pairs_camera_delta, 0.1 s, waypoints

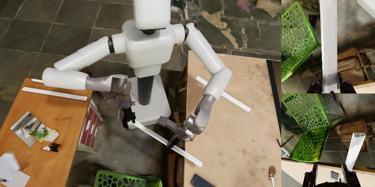R -58 179 976, 13 84 53, 54 -51 67, 54. L 169 295 1000, -30 54 78, 52 -60 61, 31. Camera 1151, 0 -40 -92

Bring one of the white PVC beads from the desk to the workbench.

R: position x=+0 y=-1 z=+0 grip=+1 | L: position x=+244 y=-17 z=+85 rotation rx=+10.9 ry=-0.5 rz=-12.4 grip=-31
